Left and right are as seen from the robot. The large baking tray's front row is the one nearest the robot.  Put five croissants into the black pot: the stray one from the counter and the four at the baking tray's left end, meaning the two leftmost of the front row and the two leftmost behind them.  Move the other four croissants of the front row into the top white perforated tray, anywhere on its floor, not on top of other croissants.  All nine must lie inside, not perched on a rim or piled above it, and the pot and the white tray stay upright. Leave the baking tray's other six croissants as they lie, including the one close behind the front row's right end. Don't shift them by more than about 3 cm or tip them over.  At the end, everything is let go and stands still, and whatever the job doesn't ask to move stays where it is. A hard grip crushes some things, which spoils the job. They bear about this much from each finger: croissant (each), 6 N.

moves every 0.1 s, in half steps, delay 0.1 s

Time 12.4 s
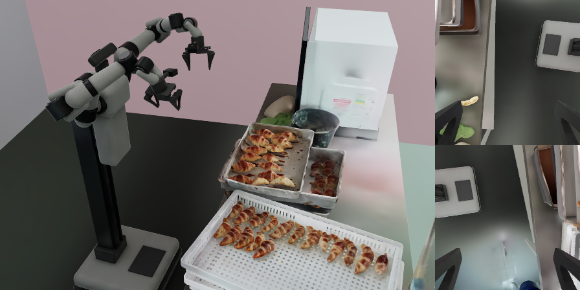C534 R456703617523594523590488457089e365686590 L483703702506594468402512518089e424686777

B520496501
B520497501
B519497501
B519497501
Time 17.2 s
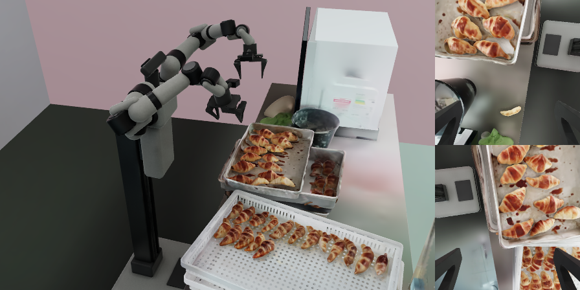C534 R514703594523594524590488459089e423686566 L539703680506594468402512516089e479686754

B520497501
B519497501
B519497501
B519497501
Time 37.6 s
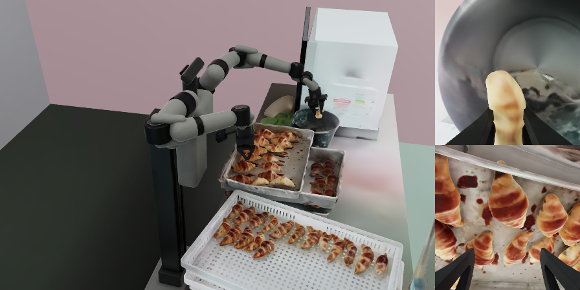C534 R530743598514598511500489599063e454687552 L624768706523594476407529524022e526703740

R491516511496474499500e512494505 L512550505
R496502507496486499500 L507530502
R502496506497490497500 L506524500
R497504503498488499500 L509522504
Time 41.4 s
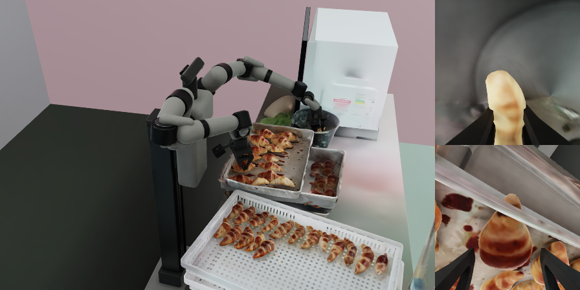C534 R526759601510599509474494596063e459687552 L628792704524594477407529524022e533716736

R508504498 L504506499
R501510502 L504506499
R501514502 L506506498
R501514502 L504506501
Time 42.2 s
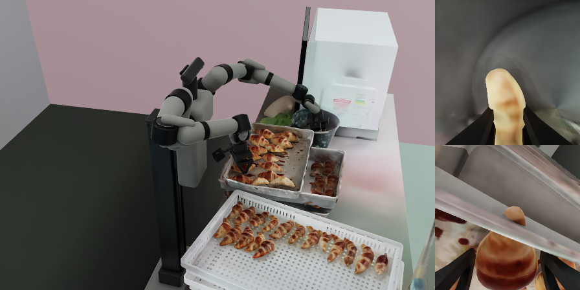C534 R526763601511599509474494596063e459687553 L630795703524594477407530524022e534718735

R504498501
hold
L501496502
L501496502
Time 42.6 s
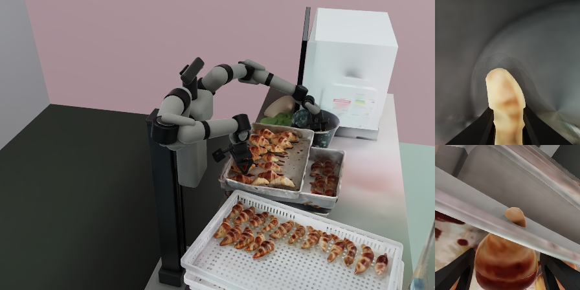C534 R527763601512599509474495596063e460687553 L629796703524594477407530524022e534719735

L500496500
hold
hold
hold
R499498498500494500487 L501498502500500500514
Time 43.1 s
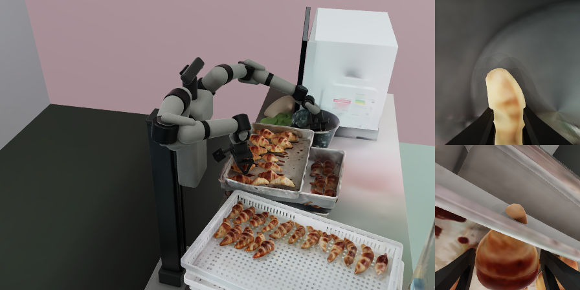C534 R527763601512599509474495596063e460687553 L630796703524594477407530523022e534719735

R499498498498488499487 L501498502500500500514
R496500499498490501488 L500498500500500500508
R498500501500496500494
hold
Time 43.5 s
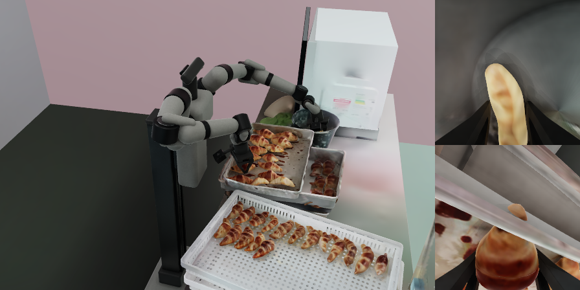C534 R528763600513599509471495596045e460687553 L630795703525594477407530523035e534719735

hold
hold
hold
hold
hold
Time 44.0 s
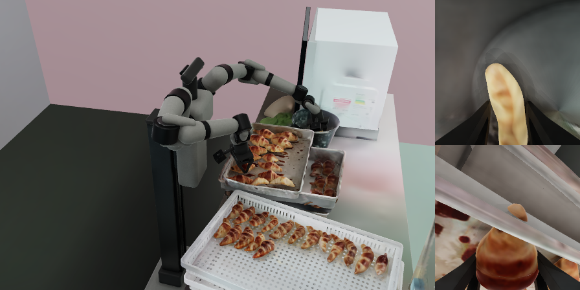C534 R528763601513599509470495595045e460687553 L630795703525594477407530523035e534718735

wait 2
R498490501 L496480501
R498480499 L493460504
R500468500 L492436509
R504460499 L490422509
R503464497 L488428510
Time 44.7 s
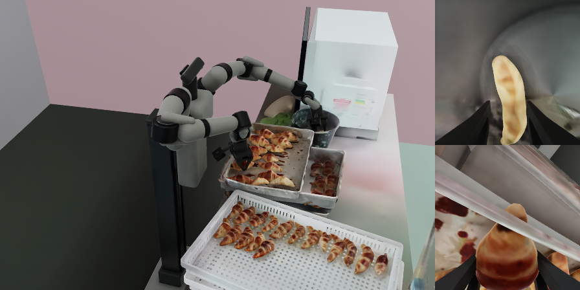C534 R527760601512599510469494595045e459686554 L629788704525594477408530523035e532714736

R503464497 L486430510
R503460497 L484428511
R505458496e493474519 L486426508
R505468496e494478516 L490442507
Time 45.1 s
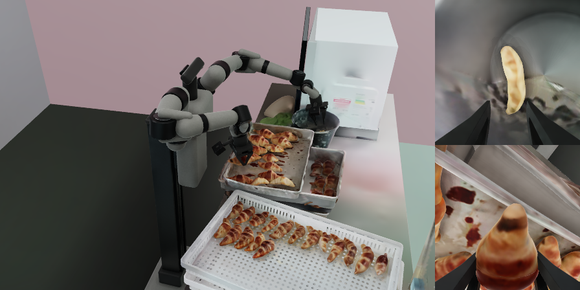C534 R527753601512599510469495595045e458684555 L626774706525594477408530523035e528707739

R502474501 L491452505
R501478504 L490458503
R502480499 L490460503
R501484498 L492462502
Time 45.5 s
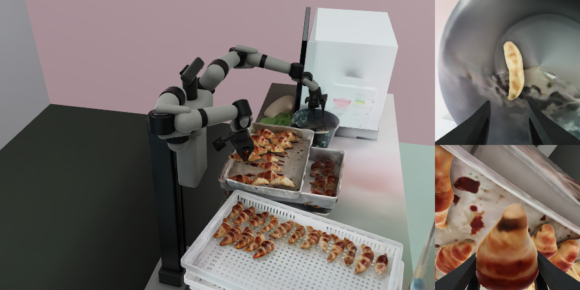C534 R527749601512599510469495595045e457681557 L625766707525594477408530523035e525703740

R501486498 L494470502
R502488499 L496474499
R502488499 L496476499
R502490499 L496476499
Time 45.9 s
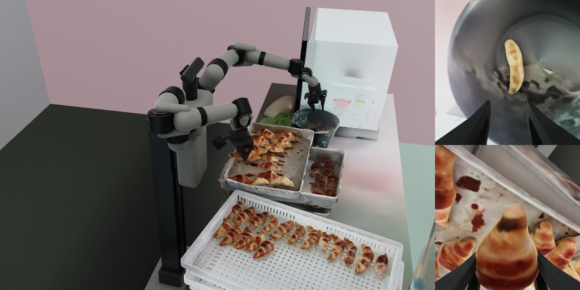C534 R527747601512599510469494595045e457681558 L624761708525594477407530523035e523700740

R503490497 L496478499
R503490497 L495478497
R502490499e499488511 L498482499
R502492499e499488511 L499486498
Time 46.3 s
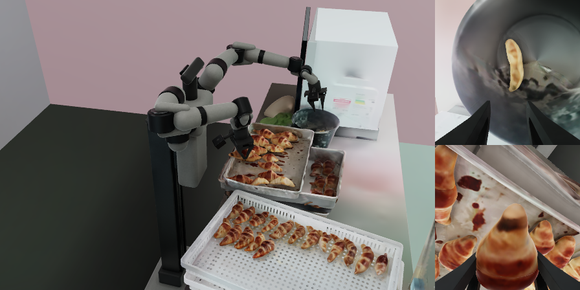C534 R527746601512599510469495595045e456680558 L623758708525594477408530523035e523699740

R502494499 L498492499
R503496497 L498494499
R504496499 L498494499
R504498499 L499494496
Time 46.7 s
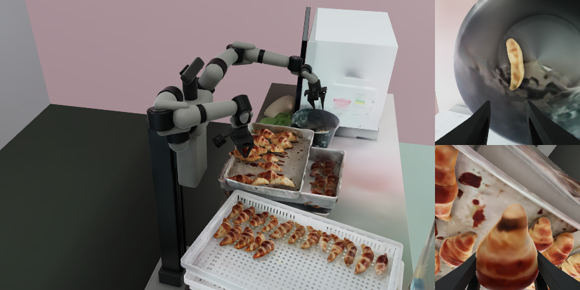C534 R527745601513599509469495595045e456679559 L623758708525594477407530523035e522699740

R500498500 L499494498
L499494498
hold
hold
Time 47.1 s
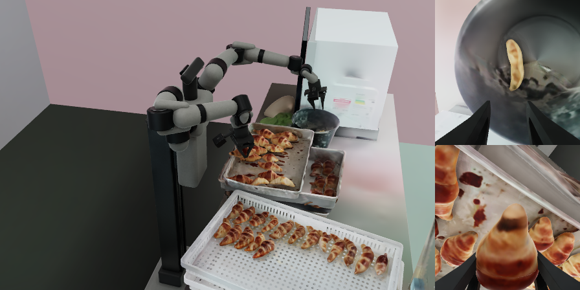C534 R527745601513599509469495595045e456679559 L623757708525594477407530523035e522699740

hold
R500492471501516502500 L484488486504510499500
R500484442502532506500 L466478474510522499500
R502482425501540504500 L458470468512528497510
R500484427501538504500 L459472472512526497509
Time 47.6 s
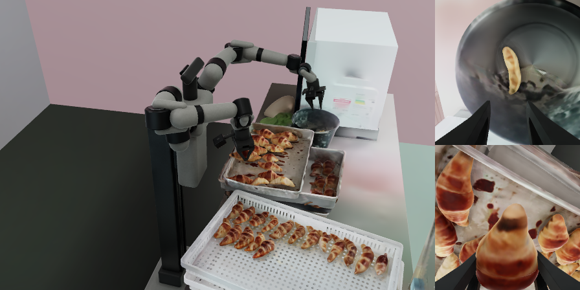C534 R528744593512599508483494598045e454679560 L619754704523595477410530532036e520697741

R499490430501538504500 L458474477512526499505
R500492427501538504500 L459474474512528499500
R498494428501538504500 L459474472512528499500
R500496427501538504500 L459476472512526499500
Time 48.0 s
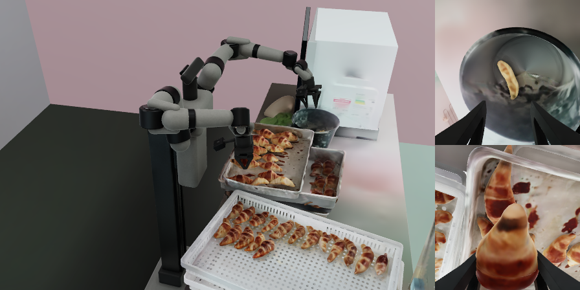C534 R528743578510599505510494599045e449679561 L610748697520596480419528551043e516693742

R501496429501538502500 L457480473512526499500
R501494429501540502500 L457482473510528499500
R501494429501540504500 L457486473510528499508
R501496429501540502500 L457488473510528499508
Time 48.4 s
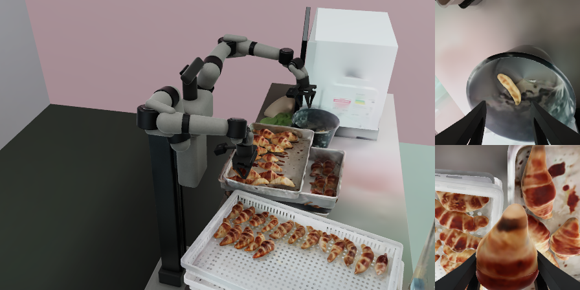C534 R528743562508600503541494591045e447680562 L600744690517597483432524569046e513690742

R501498429501538502500 L456492469510528499505
R499498430501538504500 L456494469510526499500
R500498427501540504500 L454498469510528499500
R499502430501538504500 L454500469510528499500
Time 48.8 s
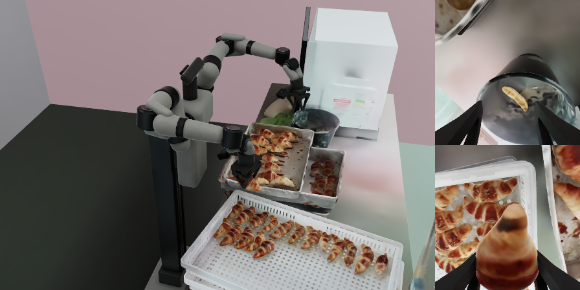C534 R528742548507600500561495579045e447680561 L592742683514598485445520581050e511689742

R499502430501538502500 L456502469508528500500
R499502430501540502500 L455502467509528502500
R499500432501540502500 L456502469509528502508
R499500432501538502500 L455504465508530500508
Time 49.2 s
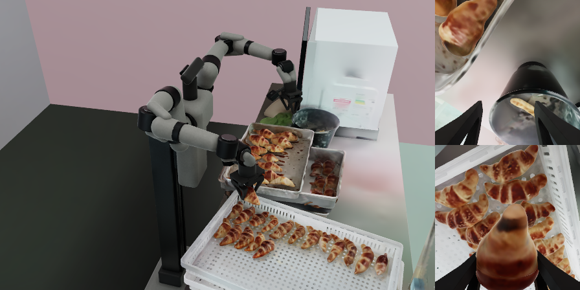C534 R527742533505600498581496558045e448681560 L583742677511599488462515591052e510688742

R502504433501536502500 L452504464508530500500
R504504432501538502500 L452504464509528502500
R506506434500538500500e517508485 L455502465507528502500
R505510436500538500500e517510485 L454502463507530502500
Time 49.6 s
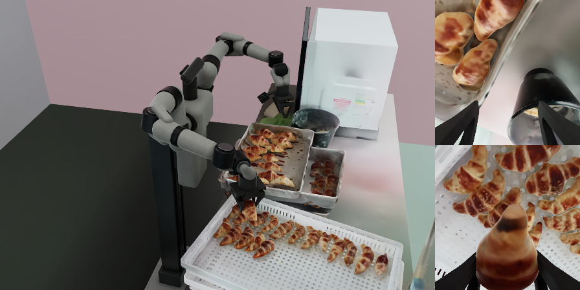C534 R527743518503600497594498534045e452682559 L573743670509599492480510598057e511688741

R498520434499538502500 L452502464507530502500
R492524429499540504500 L451502460505530503500
R497526432499538502500 L451502460505530503508
R505528438498536501500 L452502462505530505507
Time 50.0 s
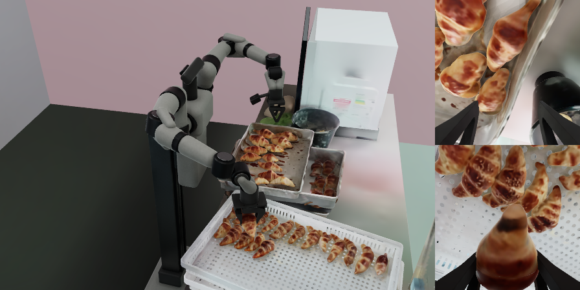C534 R526747504501600495600499506045e456684556 L564743663507600495500505600059e514689740

R508530440498536499500 L450504462504530505500
R508532440498538499500 L452508462504530505500e519490478
R507530444498534499500 L455510465505528505500e516486475
R508526454499528498500 L470502469502524499500
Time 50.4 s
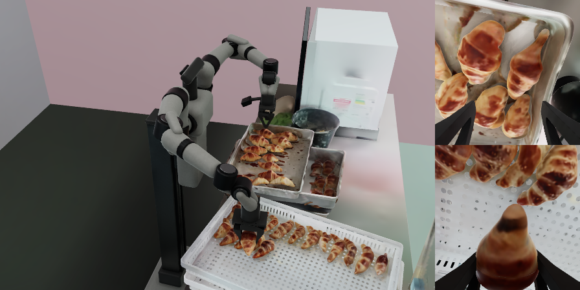C534 R526753491499600492598500480045e462686554 L553745656501600498520502598063e519689737

R509522464499522498500 L478502475499518498500
R507512481499512498500 L485506485501510502500
R509510487499510496500 L484508486501510502500e504484484
R510508483499512496500 L486510487501510502500e499480482
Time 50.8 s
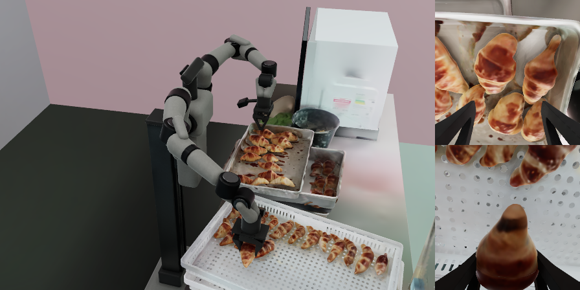C534 R526757485497600491594500467045e467689553 L549746652501600499530501595063e521688734

R507508479499512496500 L492502486499510498500
R506508486501510498500 L497498488499508498500
R509506487501508498500 L493504491500508500500
R507506490499508498500 L492506492502508501500
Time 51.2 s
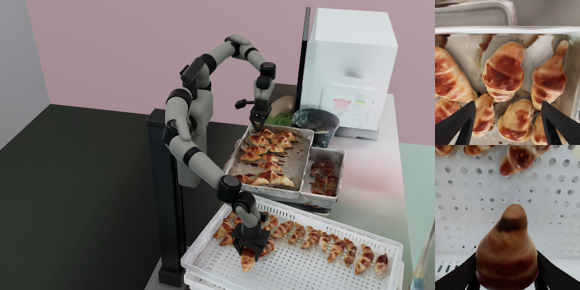C534 R526758481498600491592498460045e470690552 L547746649500600499536500593063e521686732

R506508490499508498500 L492508492502508501500e498482484
R505508488499508498500 L490508493501508502500e496478485
R504504493499506498500 L500496494
R506500498 L503496495
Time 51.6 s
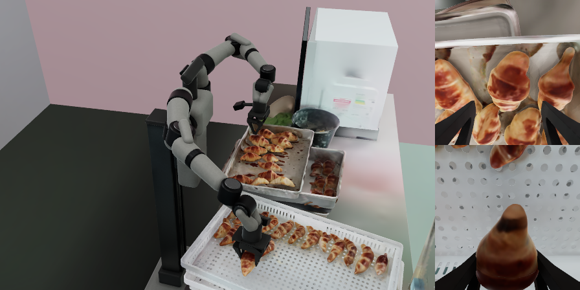C534 R526760478497599490589498454045e472691552 L545748648499600500540500592063e521684730

R506498500 L504500499
R506500500
R506498500
R506498500
R506498500
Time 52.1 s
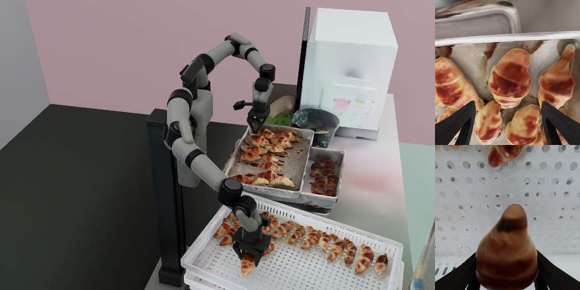C534 R526760478497599490589498454045e472692552 L545748648499600500540500592063e521684730

R504498501
hold
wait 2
R500504500 L502504499
R500508500 L502510499500502500500
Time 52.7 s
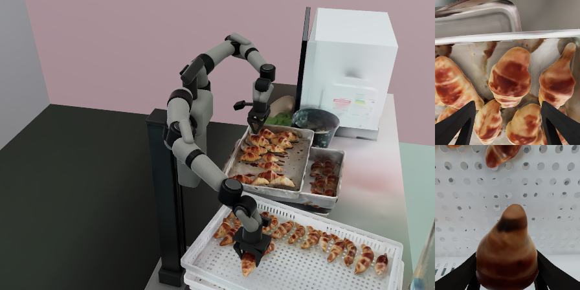C534 R527760478498599490589497454045e472692552 L545748648500600500541500591063e521684730

R498510501 L500512500
R498510501 L501512502500504500500
R498512501 L501512502e500492492
R498510501 L498512501501504502500e500490492
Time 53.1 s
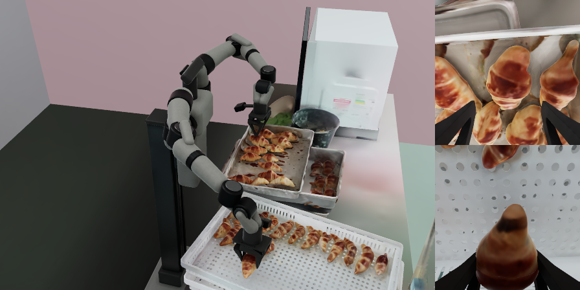C534 R527761478499599490589496454045e472692552 L546751648500600500542500591063e522685729

R499510502 L502506499
R501512502 L503508497499504498500
R501512502 L502508499
R499512502 L498510501
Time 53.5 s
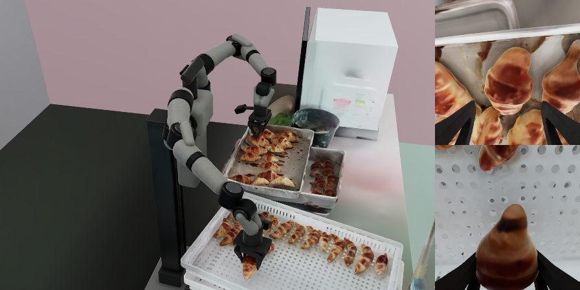C534 R527764478499599490589496454045e473693551 L547753648500600500544500590063e523685728

R499512502 L498512501501502502500
R499512502 L498514501
R497514503 L496514501
R497516503 L498514501
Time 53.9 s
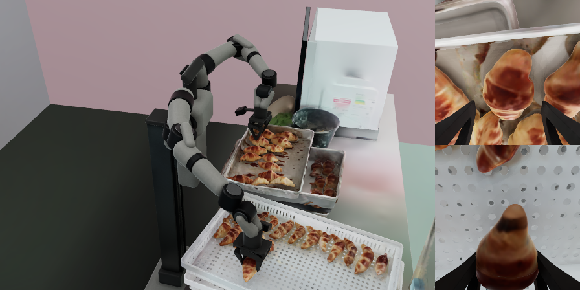C534 R527765478499599490589496454045e473694551 L547756648500600500545500589063e524686728

R499514502502498501500 L498512501
R499514502 L496512501
R499514504 L498512499
R499510502 L496510499
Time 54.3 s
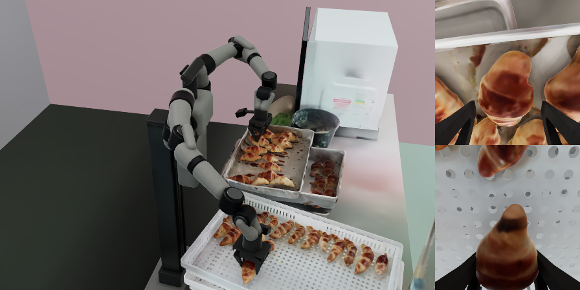C534 R527769478498600491589497454045e474695551 L547758648500600500545500589063e524686728

R501510502 L496512499
R499512502 L496514499
R499512502 L496512499
R501510502 L495510497
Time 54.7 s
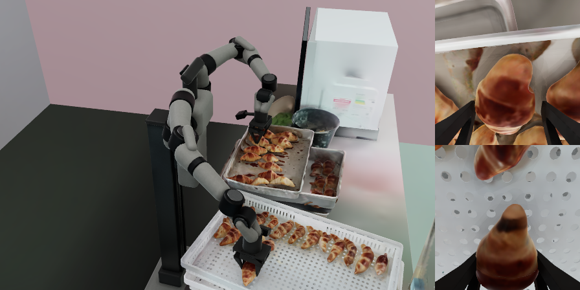C534 R527770478499600490589497454045e474695550 L547761648500600500545500589063e525688728

R501512502 L496512499
R501512502 L494512500e501494496
R498506501 L496506499e498492494
L499498498
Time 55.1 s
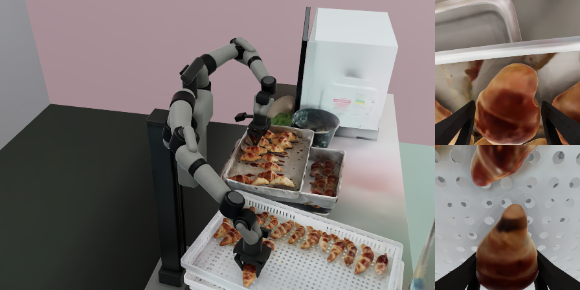C534 R528772479499600491589497454045e475696550 L546763648498600500546501589063e526688728

L504494499
L502496499
L502496499
L502496499
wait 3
R501498502500500500513 L502498499500500500489
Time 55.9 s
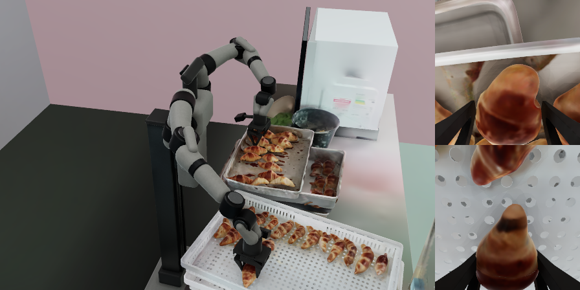C534 R527773478499600491589497454045e475696550 L546763648499600500546500589063e526687727

R501498502500500500513 L506498498500500500489
R500498500500500500509 L506498500501500498488
L502498499500500500494
hold
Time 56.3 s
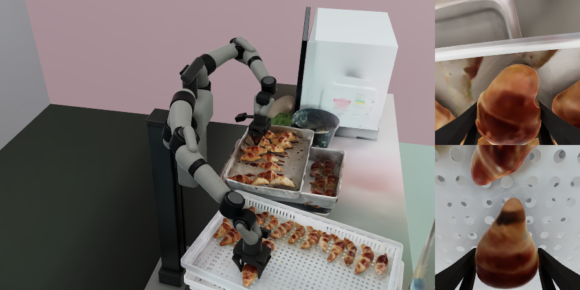C534 R527773478499600491589497454057e475696550 L547763648499600500545500589049e526687727

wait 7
R501486502 L500490500
R499474502 L500480500
R499450502 L500464500
R500436506 L501452502
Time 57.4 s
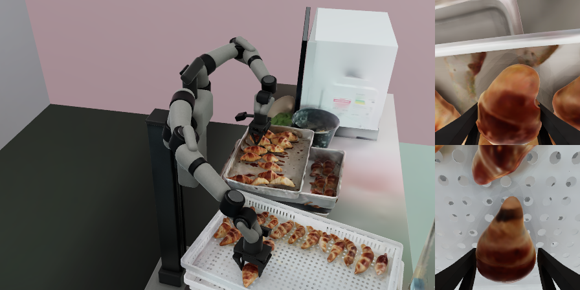C534 R528770479499600491589497455057e474695551 L546761648499600500545501589048e525687727

R499422504 L503444503
R500418506 L503440503
R500416506 L503442503
R502416508 L501446504
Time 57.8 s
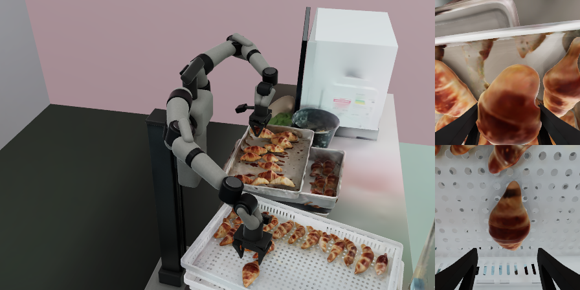C534 R527757480497600491589498455057e471691552 L547751647499600500545501589048e523683727

R504444505 L501468504
R502476501 L503488503
hold
hold
